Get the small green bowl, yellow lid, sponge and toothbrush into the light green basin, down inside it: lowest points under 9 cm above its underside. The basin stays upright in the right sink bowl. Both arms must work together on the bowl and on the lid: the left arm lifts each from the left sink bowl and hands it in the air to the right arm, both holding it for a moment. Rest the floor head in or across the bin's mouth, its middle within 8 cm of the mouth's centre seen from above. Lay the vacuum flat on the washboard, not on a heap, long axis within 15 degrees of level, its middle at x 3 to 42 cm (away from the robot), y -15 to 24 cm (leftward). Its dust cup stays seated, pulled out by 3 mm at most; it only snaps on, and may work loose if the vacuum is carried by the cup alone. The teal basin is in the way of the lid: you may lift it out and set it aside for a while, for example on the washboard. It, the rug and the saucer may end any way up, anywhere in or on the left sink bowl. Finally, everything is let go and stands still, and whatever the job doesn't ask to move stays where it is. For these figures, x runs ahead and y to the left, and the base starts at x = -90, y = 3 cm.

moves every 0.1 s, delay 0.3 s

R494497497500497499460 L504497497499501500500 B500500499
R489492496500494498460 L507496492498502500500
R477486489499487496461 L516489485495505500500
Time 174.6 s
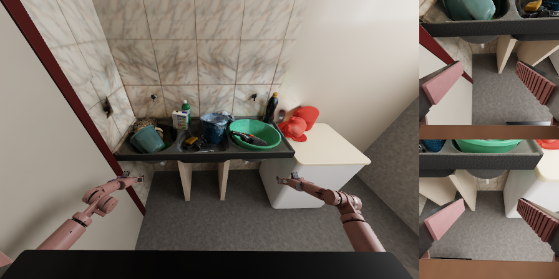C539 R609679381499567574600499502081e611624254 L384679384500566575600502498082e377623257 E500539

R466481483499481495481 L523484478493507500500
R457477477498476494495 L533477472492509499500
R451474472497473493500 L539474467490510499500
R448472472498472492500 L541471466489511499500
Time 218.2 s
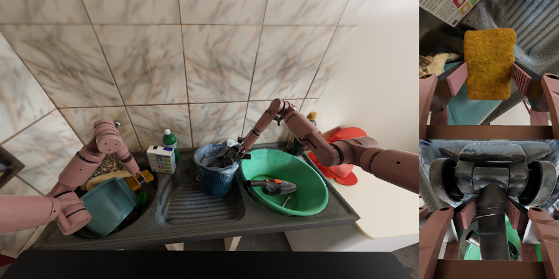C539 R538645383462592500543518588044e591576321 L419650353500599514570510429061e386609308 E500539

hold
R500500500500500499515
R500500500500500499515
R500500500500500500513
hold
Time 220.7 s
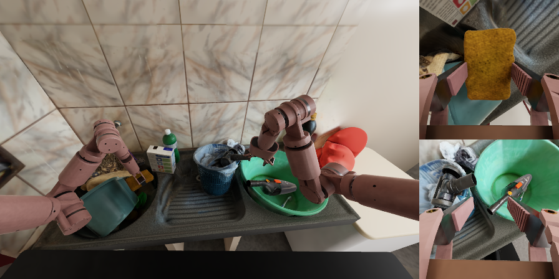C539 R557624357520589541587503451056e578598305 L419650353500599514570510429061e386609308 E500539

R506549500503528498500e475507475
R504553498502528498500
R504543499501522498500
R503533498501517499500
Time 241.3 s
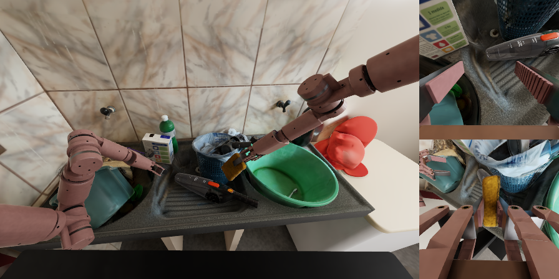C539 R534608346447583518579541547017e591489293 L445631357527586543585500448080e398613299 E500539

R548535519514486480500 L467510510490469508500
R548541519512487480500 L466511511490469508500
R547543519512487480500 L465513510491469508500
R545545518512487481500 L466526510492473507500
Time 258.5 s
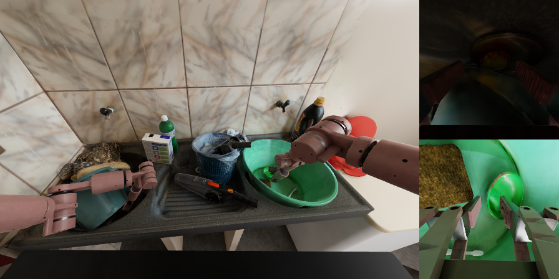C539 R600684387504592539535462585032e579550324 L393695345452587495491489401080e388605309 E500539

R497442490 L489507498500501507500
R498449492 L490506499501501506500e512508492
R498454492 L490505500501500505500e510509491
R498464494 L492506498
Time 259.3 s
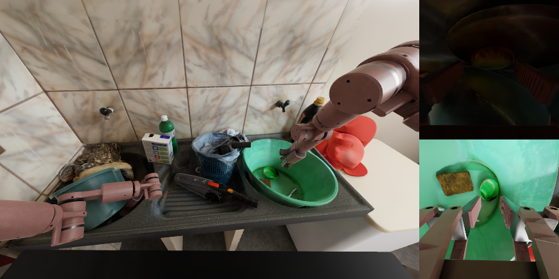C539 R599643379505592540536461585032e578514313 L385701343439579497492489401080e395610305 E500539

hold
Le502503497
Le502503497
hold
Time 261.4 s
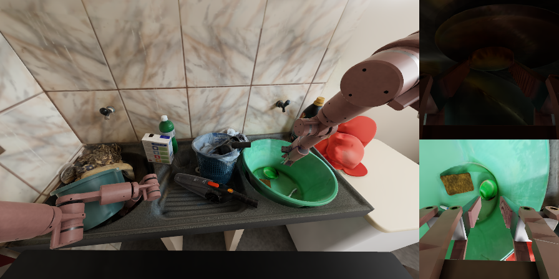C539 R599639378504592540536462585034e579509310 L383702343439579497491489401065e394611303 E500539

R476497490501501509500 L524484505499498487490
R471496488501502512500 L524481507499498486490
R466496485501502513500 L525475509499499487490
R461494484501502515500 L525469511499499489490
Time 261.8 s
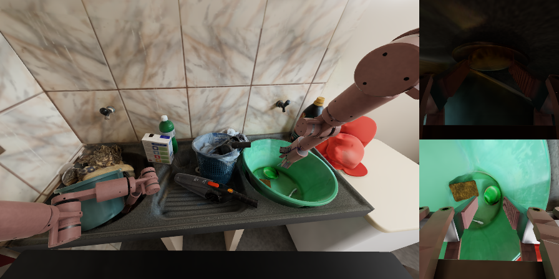C539 R593638376497591540539464585043e583506310 L391697344449586494492489401065e391610304 E500539

R460494483501502516500 L527462509500499492490
R461495484501502515500 L527458506500500494490
R460495483501502516500 L525455505500500495490
R460495483501503516500 L521453504500499496490
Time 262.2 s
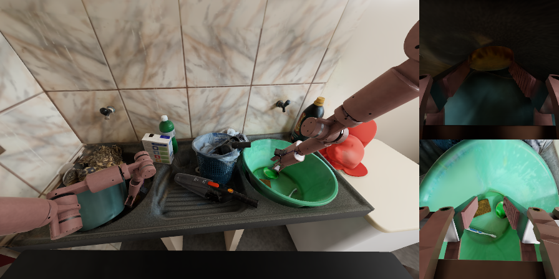C539 R580637370482589542547470583043e592502309 L400687346463593492492488401065e388607307 E500539

R461495482500503515500 L514449504500500496490
R460495482501502515500 L508445504500500496490
R461495482501502516500e538535515 L512448503499495494490
R461496481500503516500e535542516 L518449503498492492490
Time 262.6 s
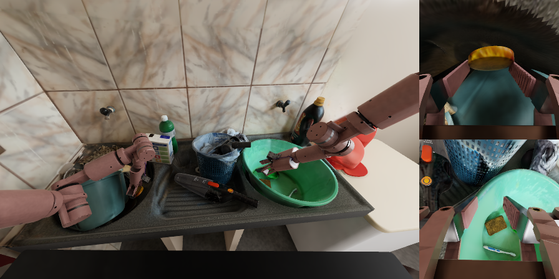C539 R563634363463581545556481580043e608504312 L409668348470595491492488401065e391602312 E500539

R461496483500503516500 L530460501495485489490
R461496481500502515500 L540472500493478487490
R462497481501502515500 L545482499492475487490e513480510
R460497481501502516500e503556512 L546489498491474486490e508485507
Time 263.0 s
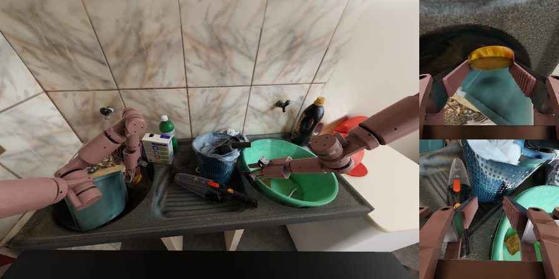C539 R543631355445568549562494578043e623520319 L416643349481597485501485401065e396592319 E500539

R460497480500502516500 L546491497490473486490
R461497481500502515500 L548491497490472485490
R461497480500502515500 L549491497490472485490
R462497481500502515500e488559497 L547492498490473486490
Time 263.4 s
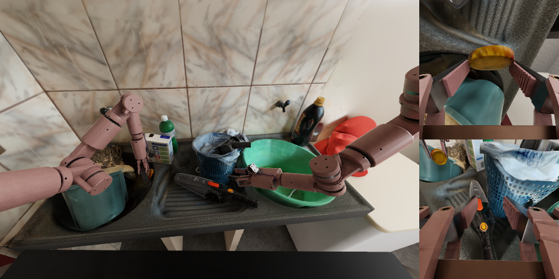C539 R526629348433553552564507576043e625542324 L435636348509595471535469411065e402586322 E500539

R465498482500501513500e489556493 L548493497490473485490
R470498485500501511500 L547493497490473486490
R474498488500502510500 L542494497490475487490e512526478
R478499489500501509500 L537494497492478488490e513525476
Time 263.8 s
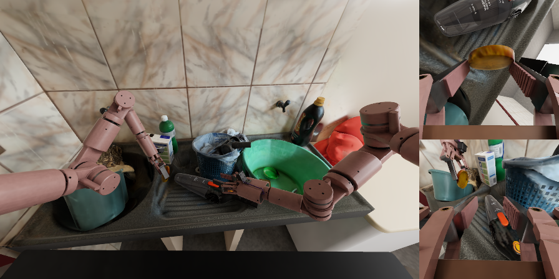C539 R510626341424535555563521574043e619565324 L456633347543585469559448439065e407590318 E500539

R483499491500501507500 L528496498494483491490
R487500493500501505500 L524497498495487493490
R490500494500500503500 L517498499496491495490
R495500497499500502500 L509499498498495497490
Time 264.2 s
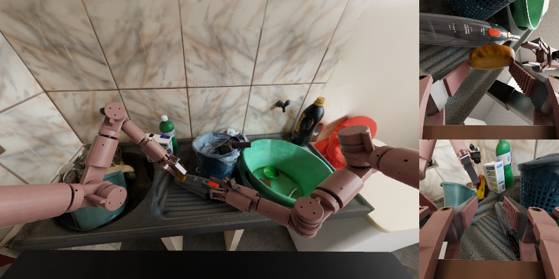C539 R499625336421524557561529573043e614579321 L473630346567571479564430470065e413600309 E500539

R498500499e502507496 L504499499499497498490
Re503506497
hold
hold
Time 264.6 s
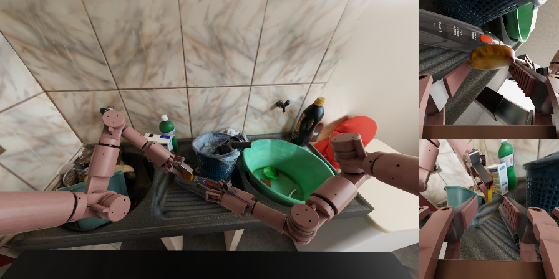C539 R496625335421520557561531573043e611584319 L479629346574566484563425481065e417604304 E500539

hold
R496501503
R492501506
R485502511
R479503516
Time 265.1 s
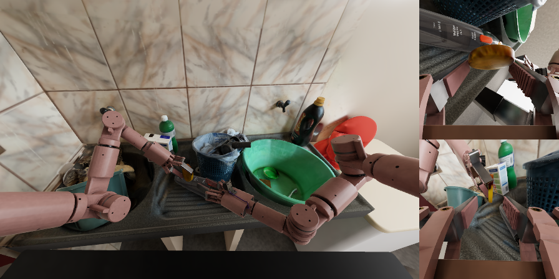C539 R496625335421520557561532573043e611585319 L480629346574565485562424481065e418605303 E500539

R478503517499500501500
R480503515
R483503513e491506497
R485503511e492507496
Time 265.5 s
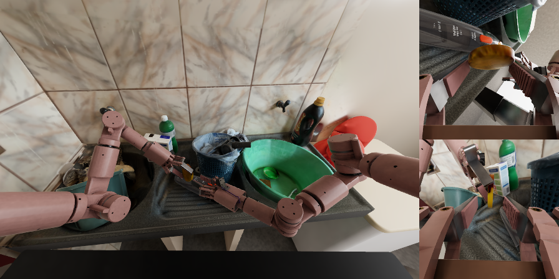C539 R489626340420520557560532573043e607585319 L480629346575565485562424482065e418605303 E500539

R490503508
R493502505
R497501503
hold
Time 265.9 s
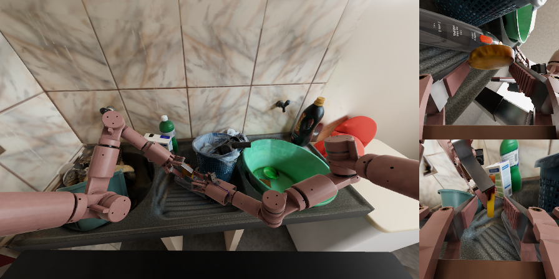C539 R482627345420519557560533573043e603586318 L480629346575565485562424482065e418605303 E500539

hold
hold
R500501500500500500460
R500500500500500500460
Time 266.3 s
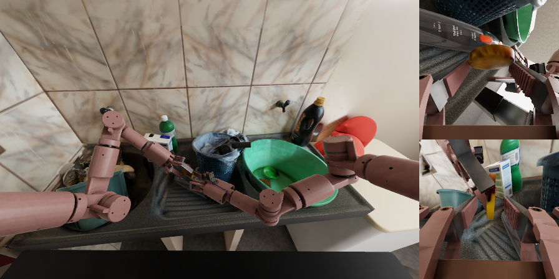C539 R480628346420520557560533573043e602586318 L480629346575565485562424482065e418605303 E500539

R500500500500500500469
R499500499500500500488
R500500500500500500490
R500500500500500500490
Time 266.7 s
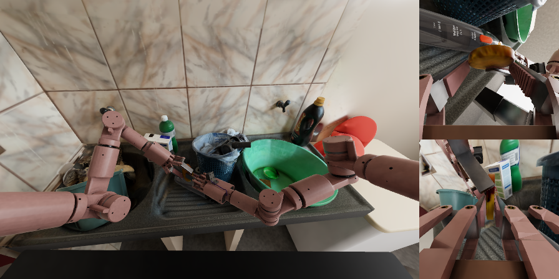C539 R480628347420520557560533573011e602586318 L480629346575565485562424482065e418605303 E500539

R500501500500500500490
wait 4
L500500500500500500517
L500500500500500500517
L500500500500500500514
hold
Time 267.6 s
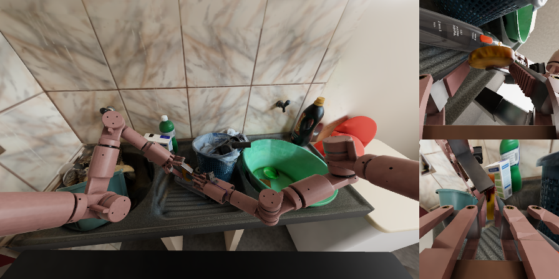C539 R480628347421520557561533573010e602586318 L479629346575565485563424482066e418605303 E500539

L495496501
R500500500 L490492503
R505498496 L479482506
R510498493 L470474507
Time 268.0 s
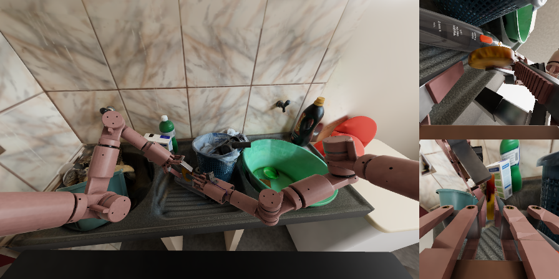C539 R480628347420520557560533573010e602586318 L479628346575565485562424482080e417604304 E500539

R525497490499502497500 L470474508
R537496487497504494500 L474478507
R547497491495506489500 L482484505
R554499497493509485500e520481508 L490491504
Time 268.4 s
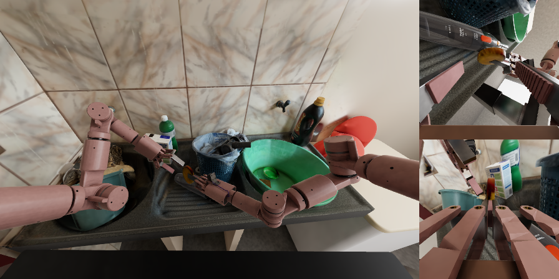C539 R484627344421520557561533572000e604585319 L470620348575564484562424482080e414601308 E500539

R558499503491511482495e516478508 L495496502e488499504
R560501506489512480491 L498499501e488502502
R561500508490513479490 L499502500
R562500509490513478490
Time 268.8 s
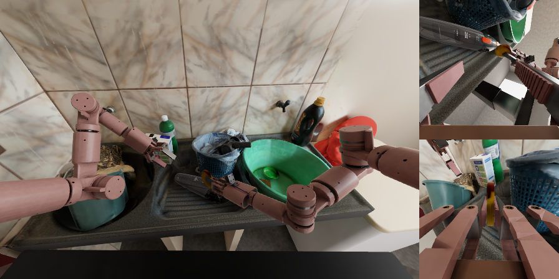C539 R505627341434541563574526561010e611577322 L464614350575564485562423482080e410597312 E500539

R562499509490513478490e504478504
R563499510490514478490e505485502
R563503510489514478490
R562504512489514478490 Le492501501
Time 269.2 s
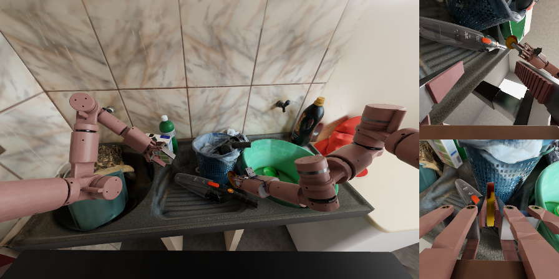C539 R533628343465569564590507542010e613564326 L463614350575564485562423482080e407598312 E500539

R560511515489513479490 Le491502501
R557518518490512480490e505508499
R554525522491512481490e501516498
R548531524491512483490
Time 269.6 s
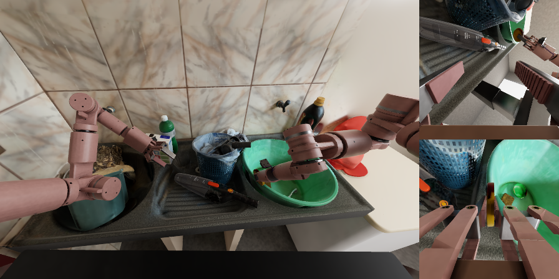C539 R560630347504584553595480524010e614559326 L463614350575564485562423482080e406598312 E500539

R546534524492510484490
R544537523492509485490
R537540518494508488490
R533544516496506491490
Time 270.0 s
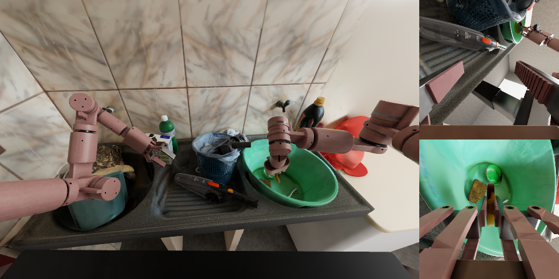C539 R583641357537585538589456512010e614563326 L463614350575564485562423482080e405598312 E500539

R526548511497503495490 Le493501501
R520549508498502498490 Le493501501
R516545505e497529489
R515543504e497528489
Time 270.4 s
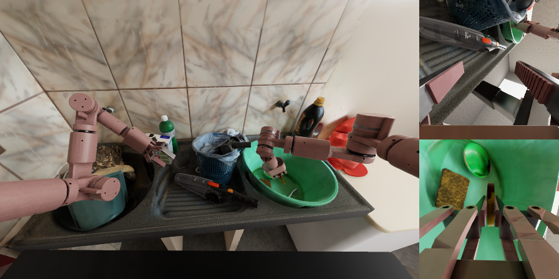C539 R597656365552581527582444508010e610571324 L463614350575564485562423482080e405598312 E500539

R512537502
R510531502
R506521502
R503513500
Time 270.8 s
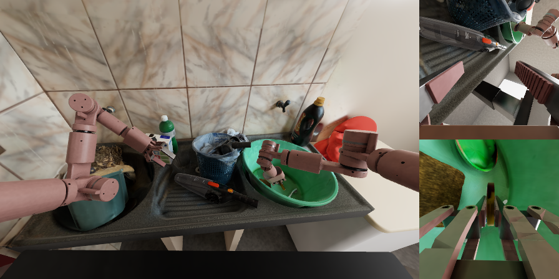C539 R605678369554580525582443507010e609582320 L463614350575564485562424482080e403598312 E500539

R501506500
hold
hold
hold
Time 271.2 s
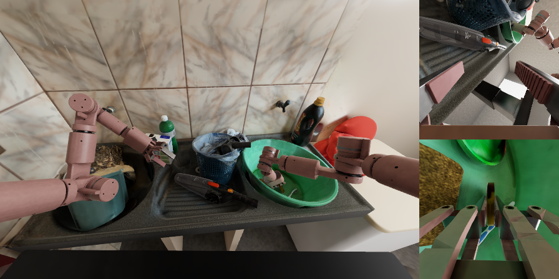C539 R607685370554580525581442507010e607586318 L463614350575564485562423482080e403598312 E500539

R500500500500500500527
R500500500500500500527
R500500500500500500521
R500500500500500500505
R498494499
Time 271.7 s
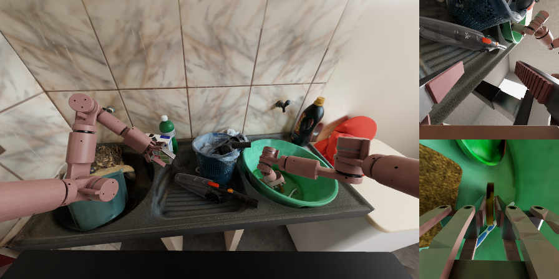C539 R608686370554580525581442507022e607587318 L463614350575564485562423482080e403598312 E500539

R497489499
R492476498
R489464496
R485452495
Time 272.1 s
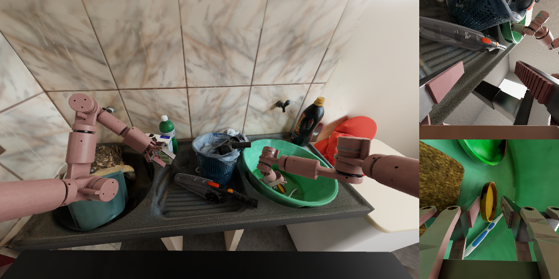C539 R607684369554580525581442508035e607586318 L463614350575564485562423482080e403598312 E500539

R483444493
R482441494
R481441494
R482446495e495482505
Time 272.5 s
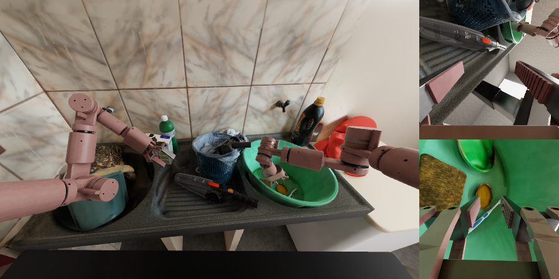C539 R601667367554580525581442508035e609578322 L463614350575564485562423482080e403598312 E500539

R484452496e494486504
R488463496
R490470497
R494481498
